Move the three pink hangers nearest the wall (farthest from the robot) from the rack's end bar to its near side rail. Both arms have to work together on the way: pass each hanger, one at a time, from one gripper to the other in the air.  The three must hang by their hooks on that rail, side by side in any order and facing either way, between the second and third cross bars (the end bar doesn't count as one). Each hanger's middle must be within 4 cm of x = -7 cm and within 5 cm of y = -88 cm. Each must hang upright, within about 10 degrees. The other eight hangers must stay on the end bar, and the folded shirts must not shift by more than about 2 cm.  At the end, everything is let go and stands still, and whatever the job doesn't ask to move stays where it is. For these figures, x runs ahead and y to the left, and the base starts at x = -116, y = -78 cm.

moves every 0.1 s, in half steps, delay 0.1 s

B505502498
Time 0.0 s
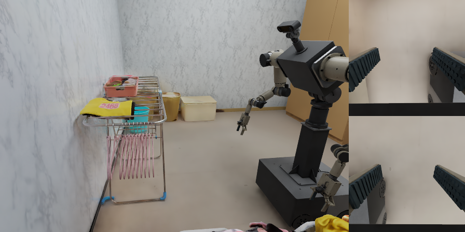C520 R646699689476597499486498599076e723602707 L692712480476597497491500600077e764597483 E500539

B509505497
B513507496
B517508495
B518509495
B518509495
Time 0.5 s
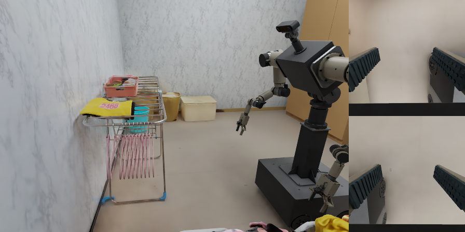C520 R643699688476597499486498599076e721602705 L689712479476597498491500600077e761597481 E500539

B518509494
B518509494
B518509494
B518509495
B518509495
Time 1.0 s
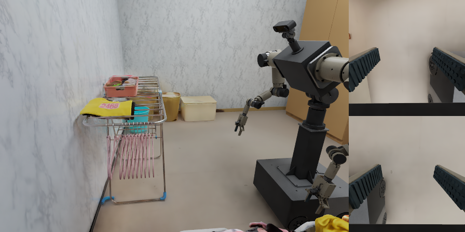C520 R639699686476597499488498599076e717602702 L682712476476597498492500600077e754597478 E500539

B518509494
B518509494
B518509494
B518509495
B518509495
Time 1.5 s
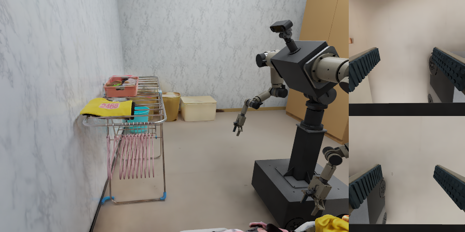C520 R635699684476597500489498599076e713602699 L675712474476597498494500600077e747597474 E500539

B518509495
B518510494
B518510494
B518510494
B518509494
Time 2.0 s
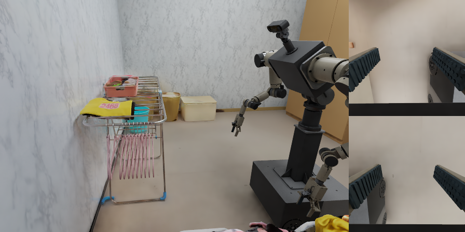C520 R631699682476597500490498599076e709602696 L668712471476597499495500600077e740597471 E500539

B518509495
B518509495
B518509495
B518509494
B518509494
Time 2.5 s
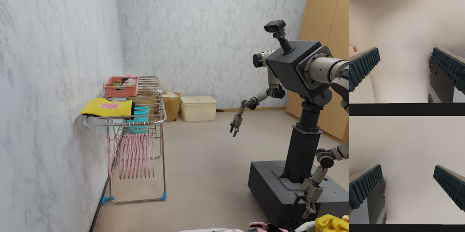C520 R626699680476597500492498600076e705602693 L661712469476597499496500600077e733597467 E500539

B518509494
B518509494
B518509495
B518509495
B518509495
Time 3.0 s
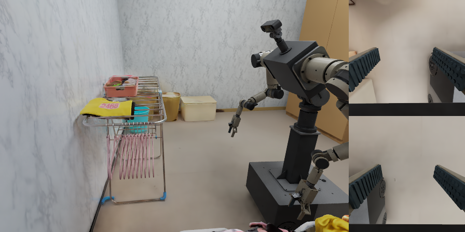C520 R622699679476597501493498600076e701602690 L654712467476597499498500600077e725597464 E500539

B518510494
B518510494
B518510494
B518509494
B518509495
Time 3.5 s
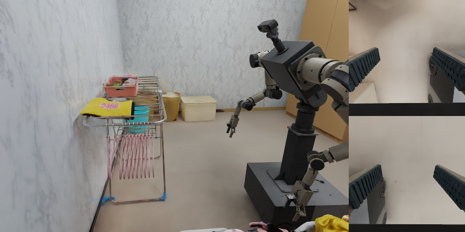C520 R618699677476597501494498600076e697602688 L647712464476597499499500600077e718597461 E500539

B518509495
B518509494
B518509494
B518509494
B517509494
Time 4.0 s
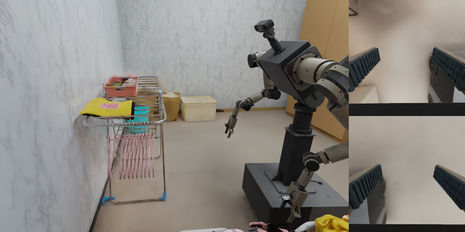C520 R614699675477597501496498600076e693602685 L640712463476597500501500600077e711597458 E500539

B517509495
B517509495
B518510495
B518510494
B518510494
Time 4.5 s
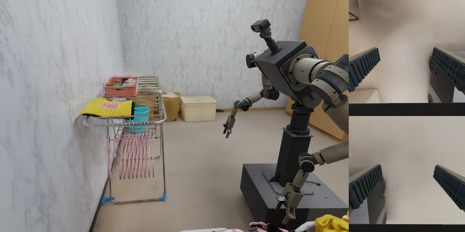C520 R610699673477597502497498600076e689602682 L633712461476597500502500600077e704597455 E500539

B518509494
B518509494
B518509495
B518509495
B518509495
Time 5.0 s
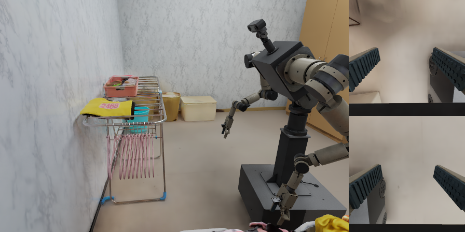C520 R605699672477597502498498600076e685602680 L625712459476597500503500600077e697597452 E500539

B518509495
B518510494
B518510494
B518510494
B518509494
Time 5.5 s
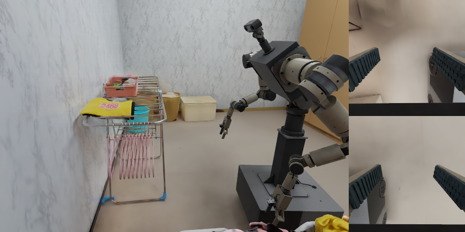C520 R601699670477597502500498600076e680602677 L618712457476597501505500600077e689597450 E500539

B518509495
B518509495
B518509494
B518509494
B518509494
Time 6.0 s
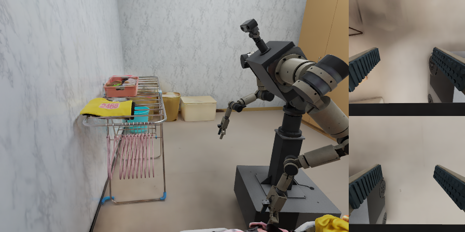C520 R596699669477597503501498600076e676602674 L611712455476597501506500600077e682597447 E500539

B518510494
B517510495
B517510495
B517509495
B518509494
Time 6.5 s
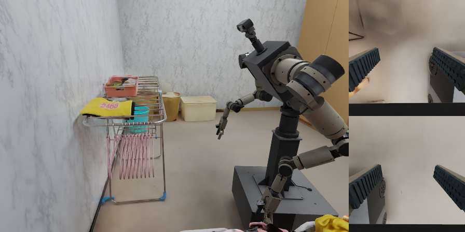C520 R592699667477597503502498600076e672602672 L603712454476597501507500600077e675597444 E500539

B518509494
B518509494
B518509494
B518510495
B518510495
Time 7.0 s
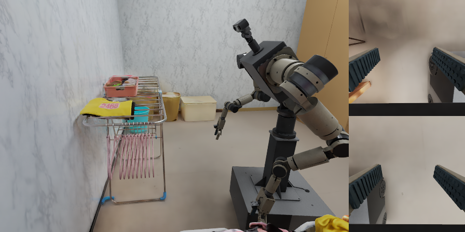C520 R588699666477597503504498600076e667602670 L596712452476597502509500600077e667597442 E500539

B518510495
B518509494
B518509494
B518509494
B518509494
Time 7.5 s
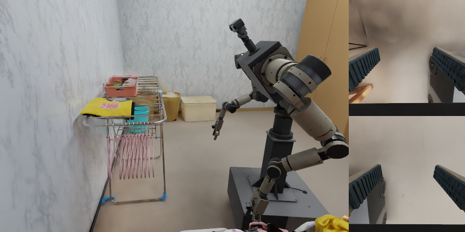C520 R583699665477597503505498600076e663602667 L589712451476597502510500599077e660597440 E500539

B518510495
B518510495
B518510495
B517509494
B517509494
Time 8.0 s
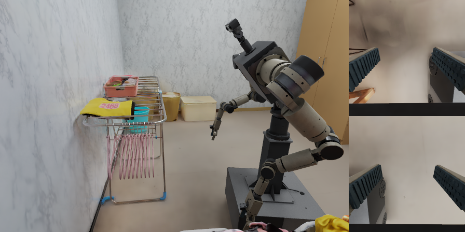C520 R579699664477597504506498600076e658602665 L581712450476597502511500599077e652597437 E500539

B517509494
B518509494
B518509495
B518510495
B518510495
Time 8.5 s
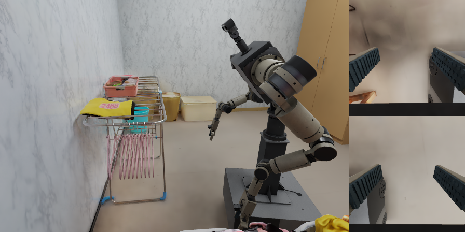C520 R574699663477597504508498600076e654602663 L574712449476597503513500599077e645597435 E500539

B518510494
B518509494
B518509494
B518509494
B517509494
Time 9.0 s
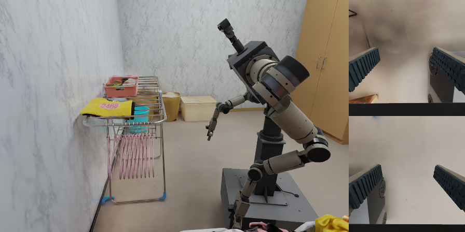C520 R570699662477597504509498600076e650602660 L567712447476597503514500599077e637597433 E500539

B517510495
B517510495
B518510495
B518509495
B518509494
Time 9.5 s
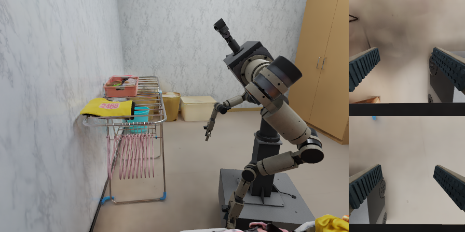C520 R565699660477597505511498599076e645602658 L559712446477597503515500599077e630597431 E500539

B518509494
B518509494
B518510494
B518510495
B517510495
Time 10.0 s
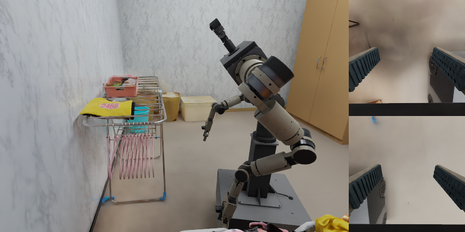C520 R561699660477597505512498599076e641602656 L552712446477597504517500599077e622597430 E500539

B517509495
B517509494
B518509494
B518509494
B518510494
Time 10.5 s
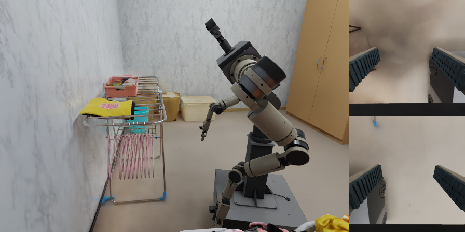C520 R556699659477597505513498599076e636602654 L545712445477597504518500598077e614597428 E500539

B518510495
B518510495
B518510495
B518509494
B518509494
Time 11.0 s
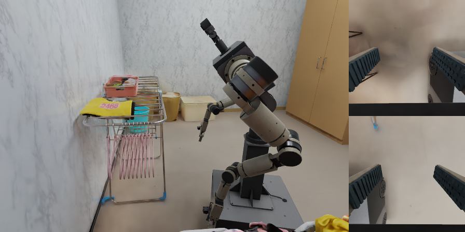C520 R552699658477597506515498599076e631602652 L537712444477597504519500598077e607597426 E500539

B517509494
B517509495
B517510495
B518510495
B518510494
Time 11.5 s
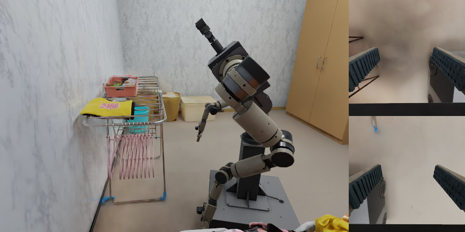C520 R547699657477597506516498599076e627602651 L530712443477597505521500598077e599597425 E500539

B518510494
B518509494
B517509494
B517509495
B517509495
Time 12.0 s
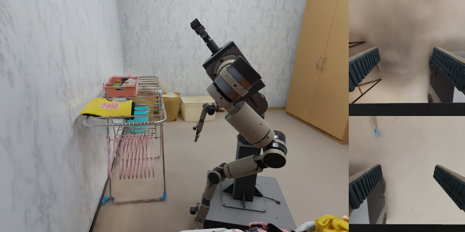C520 R543699656477597506517498598076e622602649 L522712443477597505522500598077e591597423 E500539

B518510494
B518510494
B518510494
B518510494
B518509495
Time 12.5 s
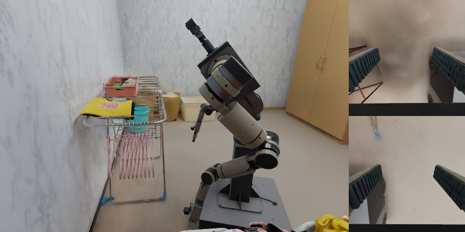C520 R538699655477597507519498598076e618602647 L515712443477597505523500597077e583597422 E500539

B518509495
B517509494
B517509494
B517510495
B518510495
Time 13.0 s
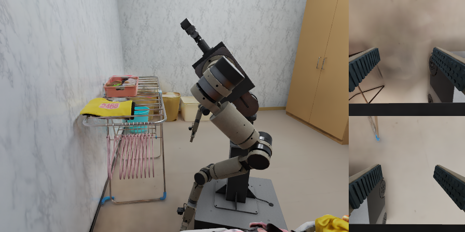C520 R534699655478597507520498598076e613602645 L507712442477597506525500597077e576597421 E500539

B518510495
B518510494
B513507496
B508505497
B504503498
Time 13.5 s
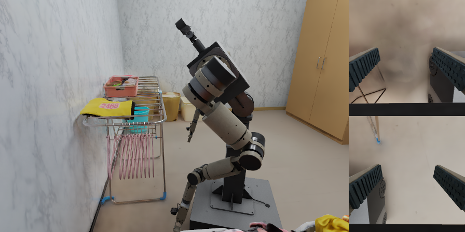C520 R529699654478597507521498598076e609602644 L500712442477597506526500597077e569597420 E500539

hold
hold
hold
E570631
E570631
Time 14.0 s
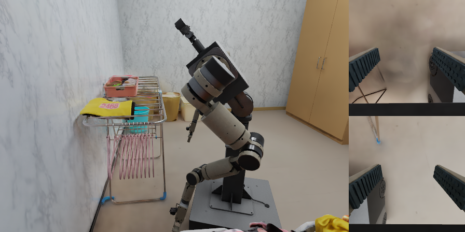C520 R529699654478597507521498598076e608602643 L500712442477597506526500597077e568597420 E501541

E524584
E502522
hold
hold
L492486496502504504460
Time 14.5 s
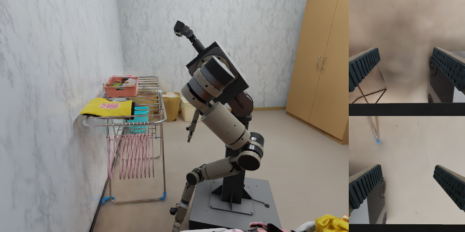C520 R529699654478597507521498598076e608602643 L500712442477597506526500597077e568597418 E514565

L484470493506510508460
L467442484511520516464
L453416476515528523483
L453408472517530523500
L449404470517532525500
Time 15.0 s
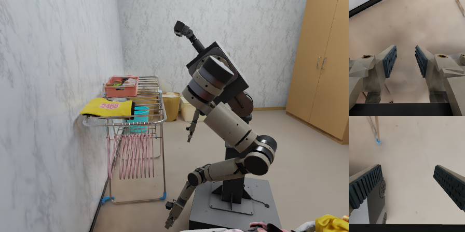C520 R529699654478597507521498598076e608602643 L490697439465591521543495590031e566588400 E514565

L447402472515532525500
L449404474515532523500
L445404483515532523500
L441404489515532521500
L440408501513530519500
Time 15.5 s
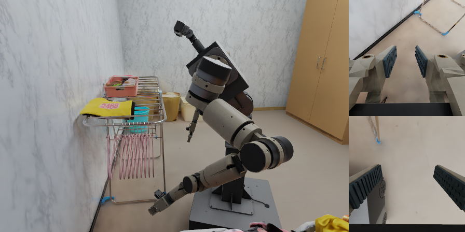C520 R529699654478597507521498598076e608602643 L474668433455575549569495572031e552566371 E514565

L436412511511528518500
L433414523511524514500
L431420533508522510500
L430426543506522508500
L430430551504520506500
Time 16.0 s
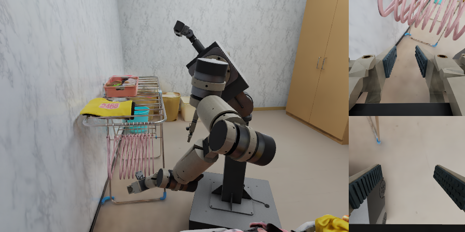C520 R529699654478597507521498598076e608602643 L454643439459562567585499553031e528549362 E514565

L429434561502516504500e418478508
L431440565500516502500
L429440567500516500500
L429444569500514500500
L431442565500514502500
